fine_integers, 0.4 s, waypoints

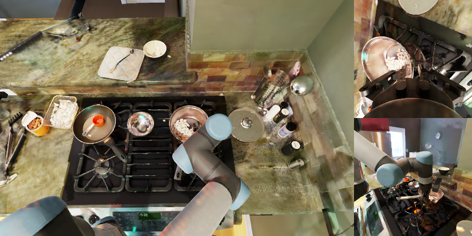R 471 -227 138, 22 10 -97, -88 -42 -24, 33. Camera 182 -134 915, 46 0 -89, -1 -100 0
47092,-22693,13849,-24784,15698,-1912,3281

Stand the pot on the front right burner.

47063,-22649,13803,-24787,15697,-1889,0
